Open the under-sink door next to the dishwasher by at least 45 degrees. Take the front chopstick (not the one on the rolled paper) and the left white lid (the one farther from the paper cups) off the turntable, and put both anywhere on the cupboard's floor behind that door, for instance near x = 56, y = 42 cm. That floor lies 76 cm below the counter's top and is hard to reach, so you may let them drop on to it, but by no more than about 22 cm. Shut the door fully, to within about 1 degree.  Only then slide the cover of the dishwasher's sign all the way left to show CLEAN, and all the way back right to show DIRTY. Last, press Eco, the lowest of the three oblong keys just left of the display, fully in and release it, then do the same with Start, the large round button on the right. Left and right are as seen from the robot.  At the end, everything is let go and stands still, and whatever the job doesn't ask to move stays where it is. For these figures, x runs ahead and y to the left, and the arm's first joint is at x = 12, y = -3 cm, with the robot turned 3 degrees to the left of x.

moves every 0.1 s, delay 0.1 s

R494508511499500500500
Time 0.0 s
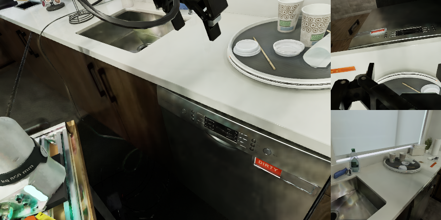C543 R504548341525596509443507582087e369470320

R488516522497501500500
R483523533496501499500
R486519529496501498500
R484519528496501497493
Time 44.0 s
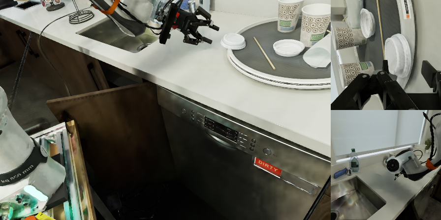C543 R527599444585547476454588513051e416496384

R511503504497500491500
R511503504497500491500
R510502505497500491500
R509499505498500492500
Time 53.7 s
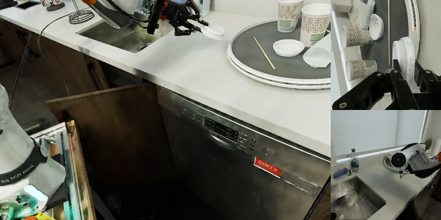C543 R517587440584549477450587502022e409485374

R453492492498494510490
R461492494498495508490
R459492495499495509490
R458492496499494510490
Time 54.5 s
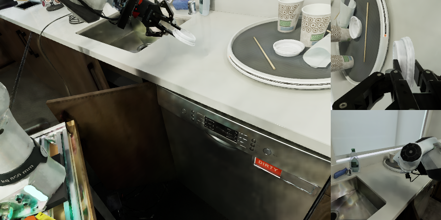C543 R492585435576562480436576492022e400475361

R474496500501495506490
R478496502501496506490
R482497503502496505490
R486497505502496504490
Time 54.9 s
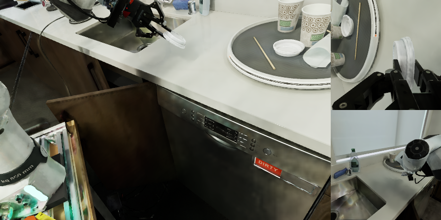C543 R484585434572566481431572488022e397473356

R489497505502497503490
R490497506502497503490
R490497506502497503490
R490497506502497503490
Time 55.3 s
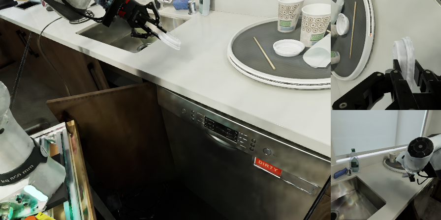C543 R480584433571568482429569486022e396472354

R493496506503498502490
R496496507503498502490
R499496507503498501490
R500497507503498501490
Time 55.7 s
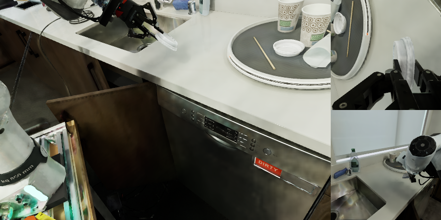C543 R478584433570569482428568485022e395472353

R500498507503498501490
R501498508503499500490
R502498506
R502498504
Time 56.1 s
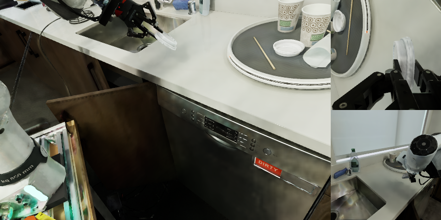C543 R478584434569570484428568485022e395472352

R502498503
R503499502
R503500501
R503500501
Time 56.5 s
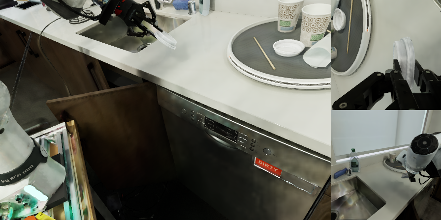C543 R478584434569570485428568486022e395472352

R502500501
R501500502
R501500502
R501500502
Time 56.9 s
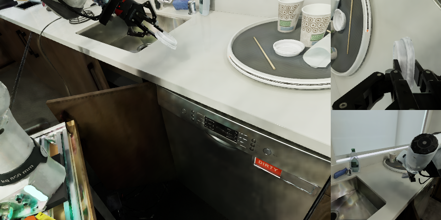C543 R478584434569570485428568486022e395472352

hold
hold
hold
hold
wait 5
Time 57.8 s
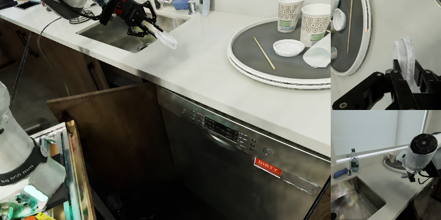C543 R478584435569570485428568487022e395472352

R486499499499497504490
R470500499499495507490
R456500498498493511490
R456499496498494511490
R452499494498493512490
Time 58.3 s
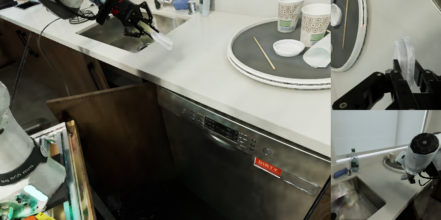C543 R473584436567573486426565483022e394471352

R448500493499492513490
R443502493498491515490
R451501493499492513490
R450503494499492514490
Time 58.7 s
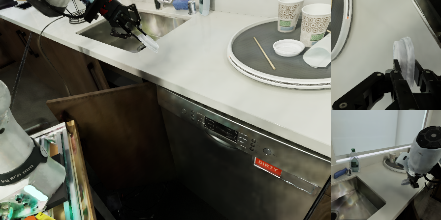C543 R462585437561578488422558478022e391470348

R449506495499491514490
R444509496499490516490
R452507496499491513490
R452509497499491513490
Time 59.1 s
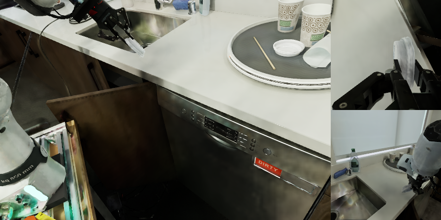C543 R448587437552585491417548471022e389469344

R452512499500491514490
R448516500500490515490
R456513499500491513490
R457517500499491512490
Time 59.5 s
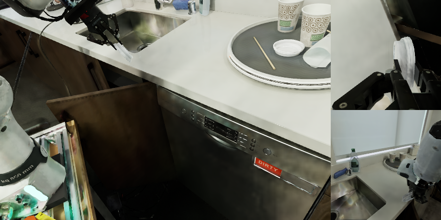C543 R436591439543590494415538464022e388469343

R457520501499491513490
R453525503499490514490
R461523503499492512490
R463527504499492511490
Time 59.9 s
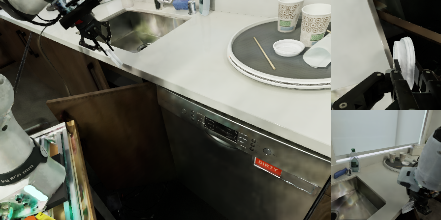C543 R426596440535594495415530457022e387469345

R464531505499492511490
R461536506498491512490
R467530504498493510490
R468532505498493510490
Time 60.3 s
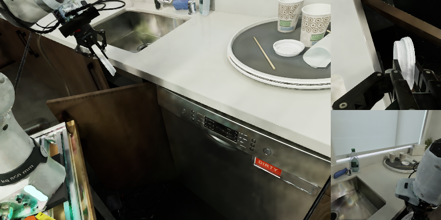C543 R417604442527596496416522450022e388470350

R469534506498493509490
R468538508498492510490
R473532507498493508490
R475534509498493508490
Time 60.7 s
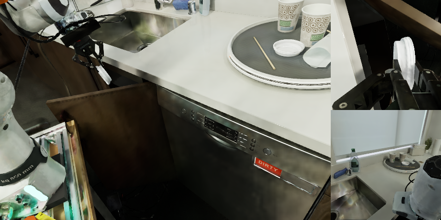C543 R409614443521598495418515445022e389473357

R476536510498493508490
R474540511498493508490
R478534510498494507490
R479536510498494507490
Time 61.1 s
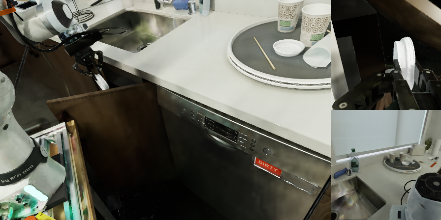C543 R403625444516599494421509439022e391476366

R480538511498494507490
R479542511497494507490
R482535510498495505490
R483538510498495505490
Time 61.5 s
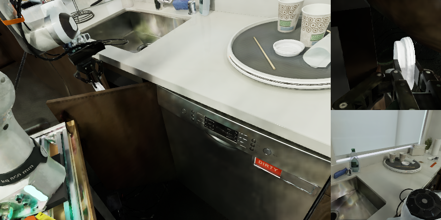C543 R398636446512599492424504435022e392482376

R484540511498494505490
R484544511497493505490
R487537510498494504490
R488539511498494503490
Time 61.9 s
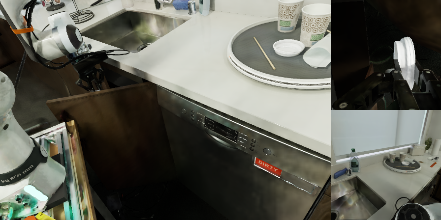C543 R394647447508599489427498432022e394489385

R489541511498493503490
R489545512498492502490
R492538511498493502490
R493541511498493501490
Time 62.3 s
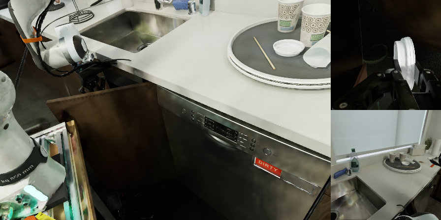C543 R390659449505599487430494429022e395498393

R495543511498492500490
R495546512498492500490
R497539510499493500490
R500542511499492499490
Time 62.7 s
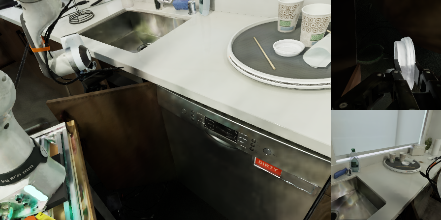C543 R387670451504599484433490426022e395508400

R503544511499492499490
R504547512498491498490
R503540511499492498490
R505542511499492497490
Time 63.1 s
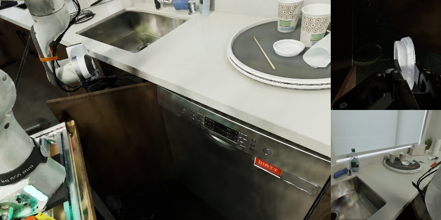C543 R386682452504598482437488423022e395519406

R507544511498491496490
R509547512498491496490
R509539510498492496490
R511541510497491495490
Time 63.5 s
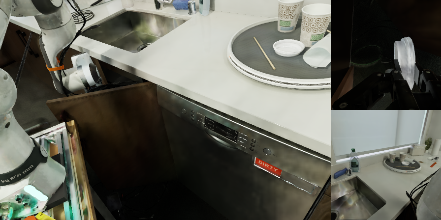C543 R386695454506598481441488420022e394530410

R514542510496491494490
R517545511496490493490
R515538511497491494490
R518539512498490493490
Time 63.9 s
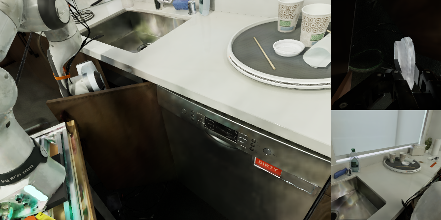C543 R388706456509597478445487418022e392542412

R521540513498490493490
R525542514497489492490
R521535513498490493490
R525534516499489492490
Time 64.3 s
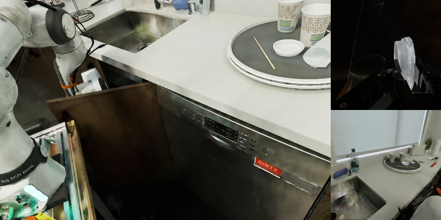C543 R392718458515596477449488415022e391555413

R529533518499488491490
R535534520500487490490
R529527518500489492490
R532524520501488492490
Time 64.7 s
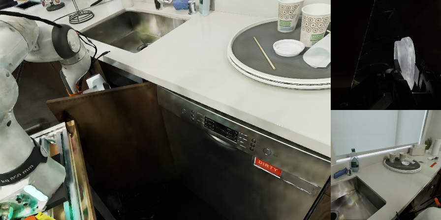C543 R399727461522595479455491411022e390566411

R536521523502487492490
R536517524502487492490
R539512526503486492490
R539508527504486493490
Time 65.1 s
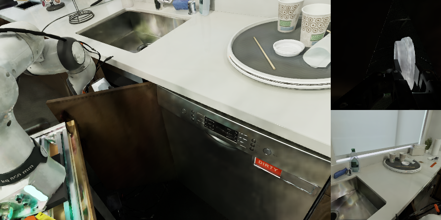C543 R409734465528594483462495408022e390576408

R535505525504487494490
R531502524505488495490
R527500523505489497490
R523498521505490498490
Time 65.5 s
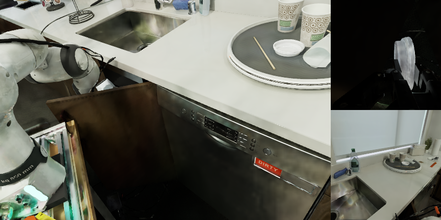C543 R418735470535593489470500405022e392581406

R519498518504491498490
R516497516504492498490
R513497515503493498490
R511496514503493499490
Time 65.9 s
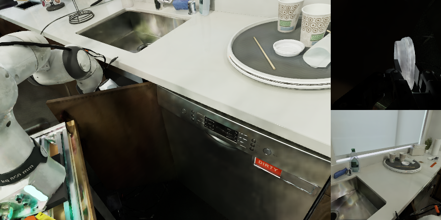C543 R424735474537593494474504403022e393583405

R511496513503493499490
R509496511502494499490
R510496511502494499490
R509496511502494499490
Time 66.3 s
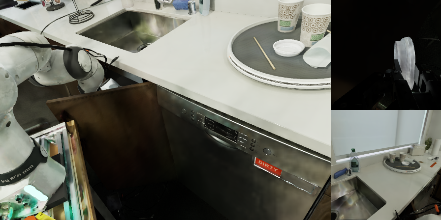C543 R426734475537593496476506403021e394583405

R508496511502494499490
R506497509502494499490
R504498508501495499490
R503498507501495499519
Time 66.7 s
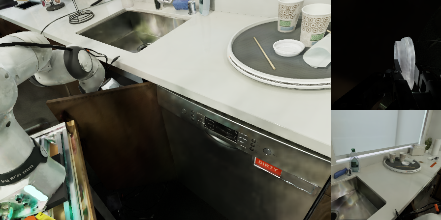C543 R427734476537593498478507403021e395583405

R502498507501495499519
R503497507501495499519
R502498506501496499509
R501498504
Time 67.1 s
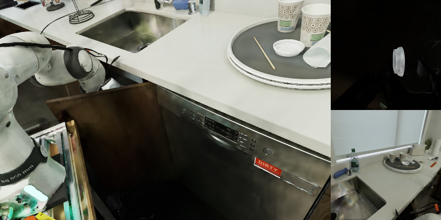C543 R428734477537593500480508402040e395584405

R500499503
hold
hold
hold
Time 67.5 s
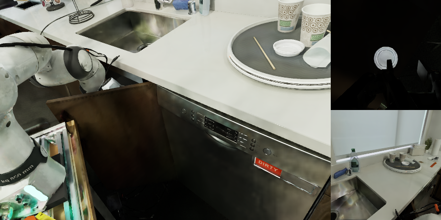C543 R428733478538593501482508402040e395584405

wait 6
R493502497499503501500
R487503494499506503500
R477504490499509504500
R469505486498512506500
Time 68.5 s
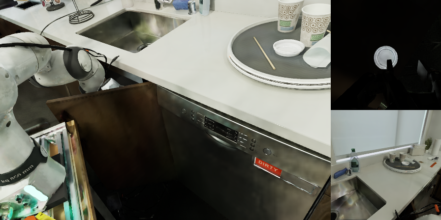C543 R427734478538593501481508402040e394584405

R462503482498515507500
R457500478497517508500
R454493476496519508500
R452486475496520508500
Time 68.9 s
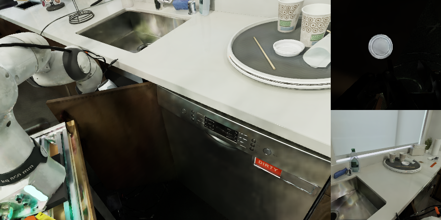C543 R417737475531595498470508405040e392583405

R451477476495520508500
R451470475495520508500
R455468475495518508500
R450457472496520509500
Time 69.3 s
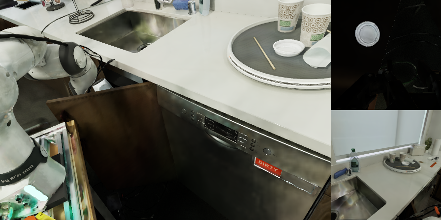C543 R404735472523597493453505412040e390577408

R445448469496523510500
R441435468497525511500
R455445472497519508500
R457438471498519508500
